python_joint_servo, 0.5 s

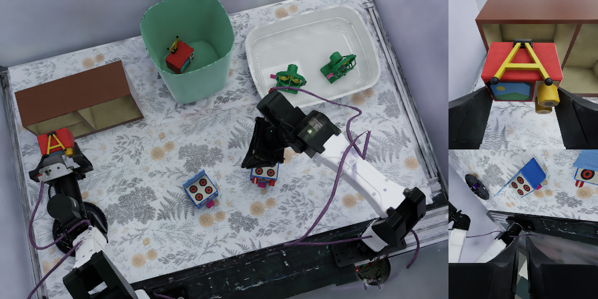R joints 31 97 97 -65 -22 62, 274 -32 238, 13 51 -85, -41 -75 -51, 8. L joints 20 97 36 59 17 1, 447 416 163, 100 5 -3, 5 -100 0, 76. Camera 57 88 1387, 22 -6 -97, -27 -96 0
right.servo_j([0.538, 1.700, 1.685, -1.140, -0.392, 1.088])
right.gripper.move(0.008)
left.servo_j([0.345, 1.692, 0.626, 1.030, 0.301, 0.011])
left.gripper.move(0.076)

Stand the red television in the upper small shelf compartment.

left.servo_j([0.327, 1.763, 0.682, 1.017, 0.307, -0.004])
left.gripper.move(0.034)
